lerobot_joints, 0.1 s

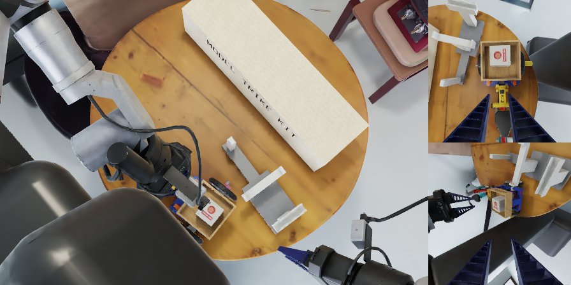R joints -62 -64 97 -78 25 -56 58, 241 -155 256, -25 74 -62, 10 -62 -78, 34. L joints -51 59 -95 -127 24 45 68, 177 78 201, 9 -42 -90, -99 -15 -2, 30. Camera 166 -33 1312, 11 12 -99, 74 -67 0
{"right_j1.pos": -62.3, "right_j2.pos": -63.8, "right_j3.pos": 97.5, "right_j4.pos": -78.5, "right_j5.pos": 24.5, "right_j6.pos": -55.8, "right_j7.pos": 58.4, "right_grip.pos": 33, "left_j1.pos": -50.6, "left_j2.pos": 58.5, "left_j3.pos": -95.5, "left_j4.pos": -127.3, "left_j5.pos": 24.5, "left_j6.pos": 45.4, "left_j7.pos": 68.1, "left_grip.pos": 29}

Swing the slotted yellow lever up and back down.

{"right_j1.pos": -63.0, "right_j2.pos": -62.5, "right_j3.pos": 97.7, "right_j4.pos": -82.1, "right_j5.pos": 27.7, "right_j6.pos": -51.3, "right_j7.pos": 56.4, "right_grip.pos": 63, "left_j1.pos": -46.0, "left_j2.pos": 67.4, "left_j3.pos": -96.6, "left_j4.pos": -127.6, "left_j5.pos": 19.0, "left_j6.pos": 34.5, "left_j7.pos": 69.8, "left_grip.pos": 29}
